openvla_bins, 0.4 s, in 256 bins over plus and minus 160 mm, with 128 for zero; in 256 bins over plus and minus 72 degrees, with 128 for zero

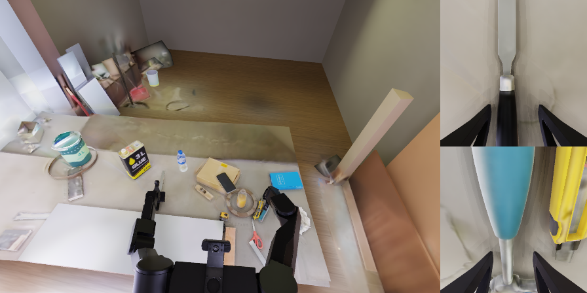R 344 374 1403, 9 55 83, -84 -40 36, 44. L -417 354 1402, -3 32 95, 100 -3 4, 53. Camera 1281, 2 -69 -72

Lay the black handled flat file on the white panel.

130 130 126 128 128 128 97 122 131 130 127 128 128 130
